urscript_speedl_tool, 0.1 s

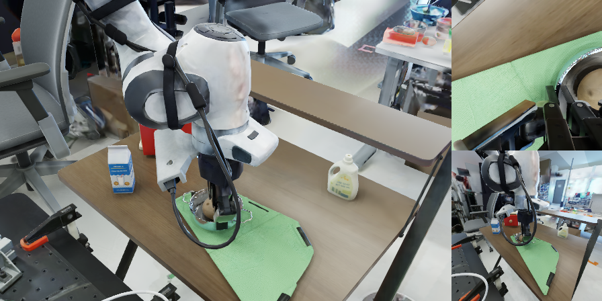R -7 533 554, 0 100 0, -19 0 98, 9. Camera 568, 0 57 82, 100 0 0

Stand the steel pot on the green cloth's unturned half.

speedl(in_tool([0.000, 0.000, 0.000, 0.00, 0.00, 0.00]), a=5)
rq_move(255)
